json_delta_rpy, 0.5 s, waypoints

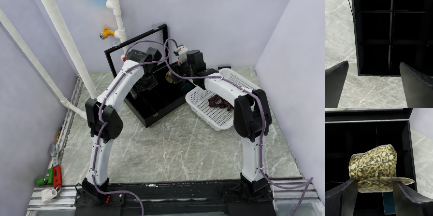R 539 -41 172, 73 49 -47, 56 -83 0, 51. L 423 132 181, 38 30 -87, 59 -81 -2, 80. Camera -141 32 851, 57 0 -82, -2 -100 -2

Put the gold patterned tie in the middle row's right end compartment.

{"right": {"position": {"x": 18.7, "y": -14.5, "z": -21.4}, "rotation": {"roll": -5.2, "pitch": 7.2, "yaw": 1.7}, "grip": 0.33}, "left": {"position": {"x": -0.1, "y": -1.9, "z": 4.0}, "rotation": {"roll": -0.5, "pitch": -0.6, "yaw": 0.0}}}
